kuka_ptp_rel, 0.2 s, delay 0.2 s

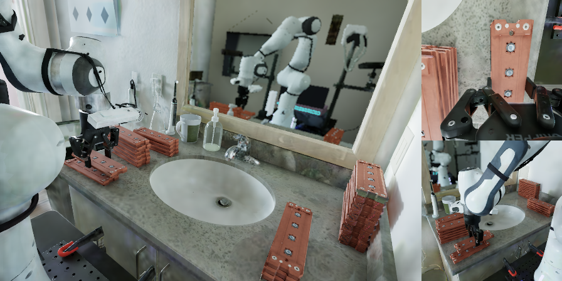R joints 29 -13 5 -160 3 147 -59, 311 209 46, 0 0 -100, -100 1 0, 61. Camera -44 -374 401, 81 45 -38, 52 -85 11

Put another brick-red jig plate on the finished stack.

PTP_REL {A1 -6.70, A2 -4.44, A3 -3.08, A4 -1.09, A5 -1.98, A6 -3.28, A7 1.93}
GRIP(20.7)
